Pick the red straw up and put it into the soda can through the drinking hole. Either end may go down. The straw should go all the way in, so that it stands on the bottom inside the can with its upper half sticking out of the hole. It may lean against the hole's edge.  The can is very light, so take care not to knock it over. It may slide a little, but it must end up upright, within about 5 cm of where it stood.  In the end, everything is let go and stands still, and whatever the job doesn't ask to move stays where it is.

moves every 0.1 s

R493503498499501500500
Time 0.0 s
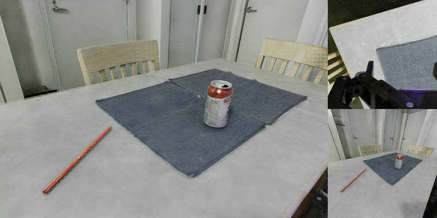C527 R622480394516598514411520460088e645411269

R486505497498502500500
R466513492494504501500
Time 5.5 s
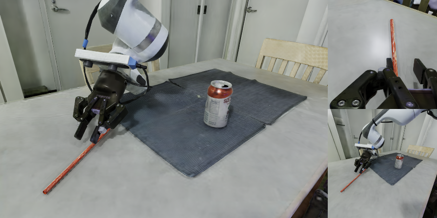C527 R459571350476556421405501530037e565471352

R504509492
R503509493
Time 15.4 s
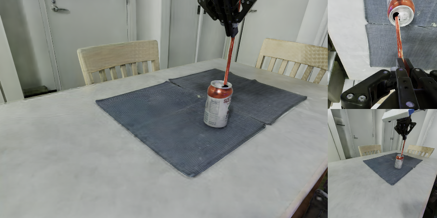C527 R540515382541583538432501573007e610405310

R503501499
R503499499
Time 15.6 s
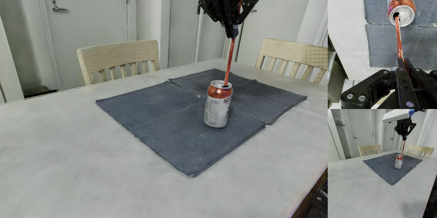C527 R541516382541583538431501573007e610405310

R502498498
R501497498
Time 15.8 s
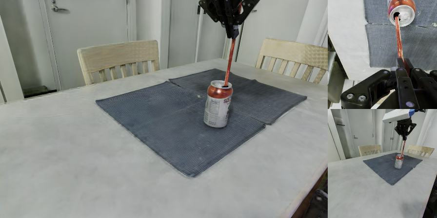C527 R541516382541583538432501573007e610405310

R500497498
R500498498
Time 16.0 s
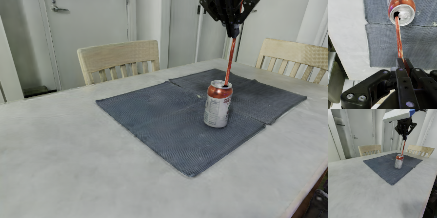C527 R541515382541583538432500573007e610405309

R500499498
hold
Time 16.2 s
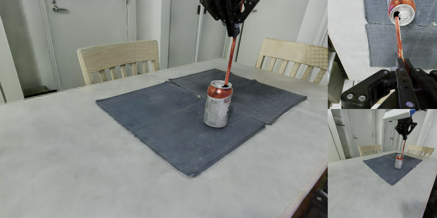C527 R541515381541583538432500573007e611405309

hold
hold
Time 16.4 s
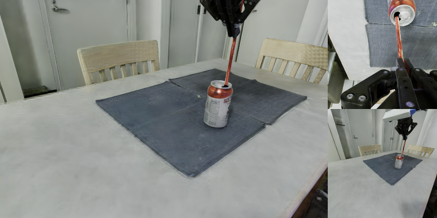C527 R541515381541583538432500573007e611405309

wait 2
R499502501
R499503502
R499505501
R499507501
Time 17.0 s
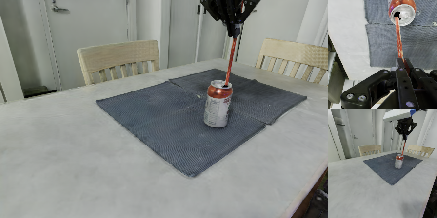C527 R542515381541583538432500573007e611405309

R498509501
R498510501
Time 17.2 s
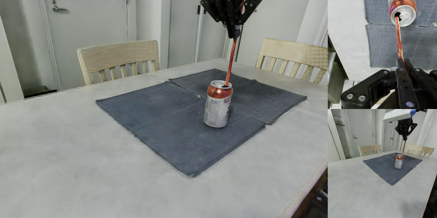C527 R542516381541583538432500573007e611405309

R498511502
R497511502
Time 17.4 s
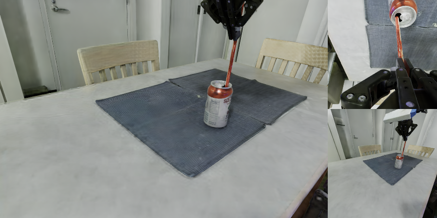C527 R542517381541583538432500573007e611405309

R497510502
R497508502
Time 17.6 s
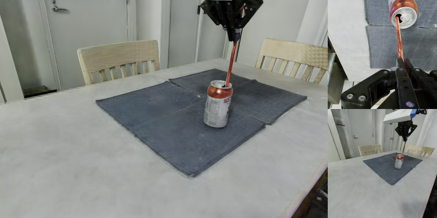C527 R542518381541583538432500573007e610405309

R497506503
R497505503
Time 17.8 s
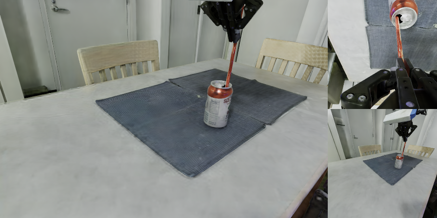C527 R542518381541583538432500573007e610405309

R496505503
R497504502
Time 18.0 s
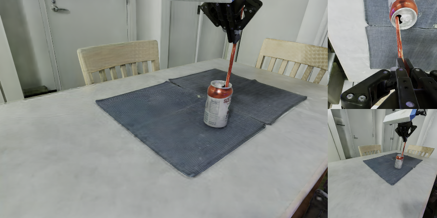C527 R542518381541583538432500573007e610405309

R497503502
R497501502
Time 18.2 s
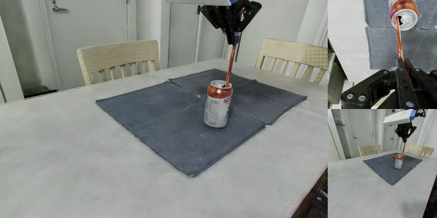C527 R542519381541583538432500573007e609405310

R497499502
R497498502
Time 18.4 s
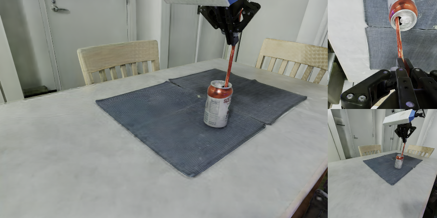C527 R541519381541583538432500573007e609405310

R499498501
hold
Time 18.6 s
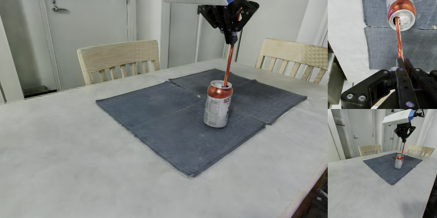C527 R541519382541583538432500573007e609405310

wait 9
R501502500
R501503500
R501509499
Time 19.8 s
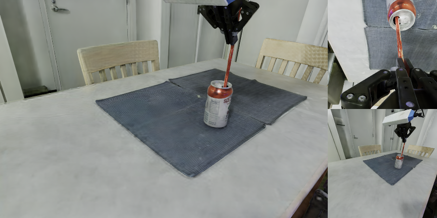C527 R541519382541583538432500573007e609406310

R501515499
R500523500
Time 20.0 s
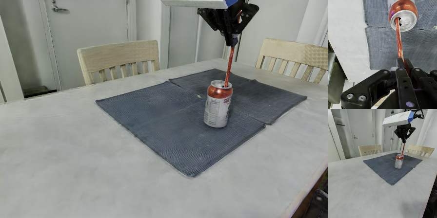C527 R541521382542583538432501573007e608406311

R499530500
R498538501
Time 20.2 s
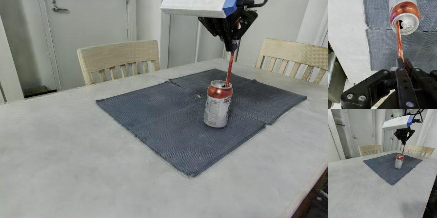C527 R542524382543582537432502573007e606406312

R498542501
R498542500
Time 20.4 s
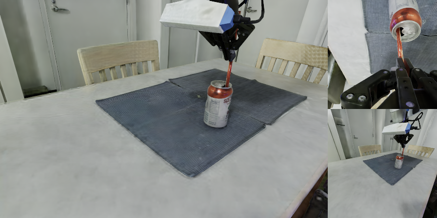C527 R542530382543582537432502573007e603408314

R498541500
R498534500500499503493
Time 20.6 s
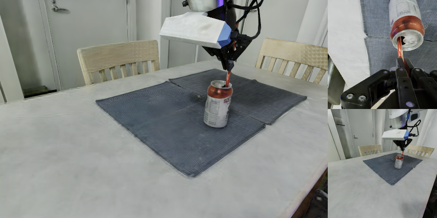C527 R542536382543582537432502573007e600409316

R497529500500499503493
R498521501501500503493
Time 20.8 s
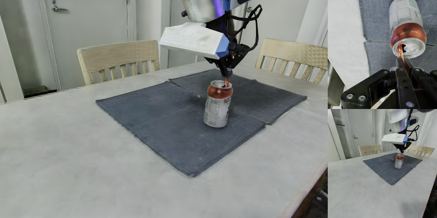C527 R542540382543582537432502573007e598410317

R498515501501500503493
R498510500501499503493
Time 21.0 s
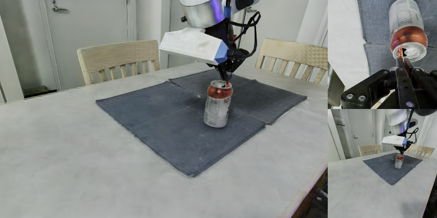C527 R542542382543582537432502574007e597410318

R497506500500499503493
R497504500500499503493
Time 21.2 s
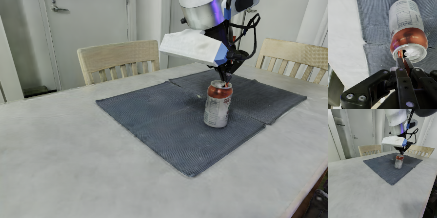C527 R542542382543582538432502573007e597411318

R498503500500499503493
R498503500500499503493
R498503500500499503493
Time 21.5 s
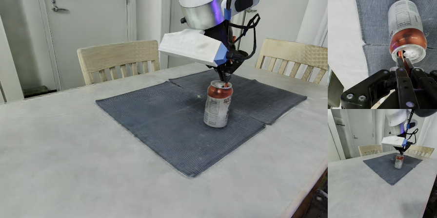C527 R541542382542582538432502573007e597411318

R499503500
hold
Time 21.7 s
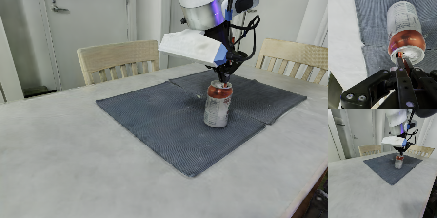C527 R541543382541583538432501573007e597411318

hold
hold
